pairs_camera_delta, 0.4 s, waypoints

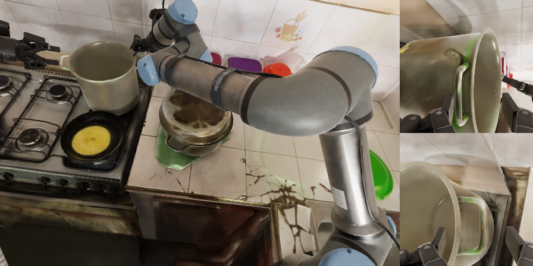R -213 -290 893, -56 15 81, 83 17 54, 70. L -513 -276 841, 80 -3 59, 48 -56 -68, 56. Camera 751, 13 -56 -81

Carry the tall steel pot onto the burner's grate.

R: position x=+9 y=-8 z=-20 rotation rx=+0.1 ry=-0.2 rz=+0.0 grip=+1 | L: position x=-12 y=-4 z=-16 rotation rx=+0.0 ry=-0.2 rz=+0.0 grip=+1
